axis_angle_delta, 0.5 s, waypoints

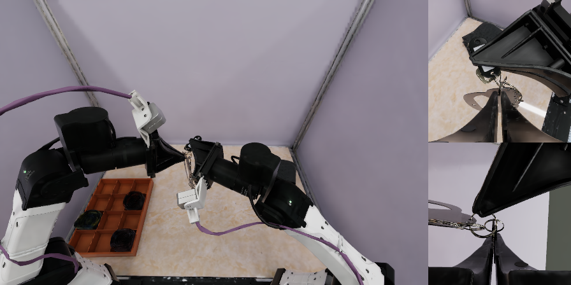R 248 0 528, 47 88 -2, -19 12 97, 4. L 219 27 519, 43 -88 -22, -90 -44 1, 2. Camera -68 -52 857, 70 -1 -71, 1 -100 2

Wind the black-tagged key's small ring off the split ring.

right position: 0.8 1.1 -0.1; rotation: 0.00 0.00 1.00 12.4; gripper: 0.0
left position: 0.0 0.0 -0.1; rotation: 0.41 0.79 -0.46 0.4; gripper: 0.0
